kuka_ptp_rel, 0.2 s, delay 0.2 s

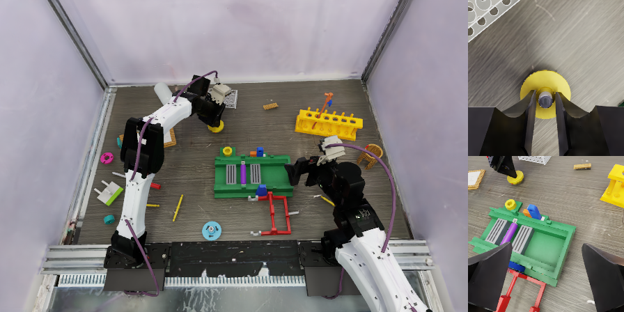R joints 14 24 22 -12 -10 8, 236 -209 193, 88 41 -25, 37 -91 -19, 87. L joints -21 136 111 -31 15 16, 510 67 40, 39 -44 -81, -69 -73 6, 23. Camera -171 -29 950, 50 2 -87, -1 -100 -3

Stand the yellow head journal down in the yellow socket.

R: PTP_REL {A1 -0.45, A2 3.16, A3 0.66, A4 2.47, A5 -2.81, A6 4.03}
R: GRIP(87.4)
L: PTP_REL {A1 0.76, A2 -3.37, A3 -1.61, A4 0.42, A5 4.42, A6 -4.46}
L: GRIP(10.4)
